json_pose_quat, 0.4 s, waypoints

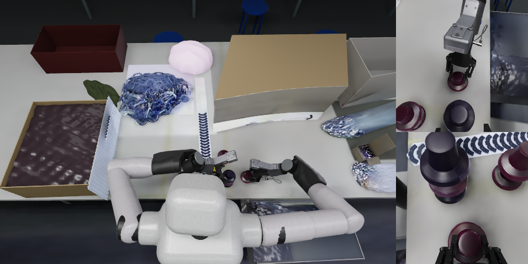R 327 -278 45, 9 60 -80, 99 -14 0, 38. L 292 -127 168, 11 -60 -79, -98 -19 1, 70. Camera -87 19 1252, 49 -1 -87, 2 -100 2
{"right": {"position": [0.327, -0.278, 0.045], "rotation": [0.207, -0.716, -0.621, -0.242], "gripper": 0.038}, "left": {"position": [0.292, -0.127, 0.168], "rotation": [0.210, 0.732, -0.600, 0.246], "gripper": 0.070}}

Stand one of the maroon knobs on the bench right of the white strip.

{"right": {"position": [0.326, -0.278, 0.038], "rotation": [0.208, -0.716, -0.622, -0.240], "gripper": 0.022}, "left": {"position": [0.294, -0.128, 0.168], "rotation": [0.203, 0.735, -0.597, 0.248]}}
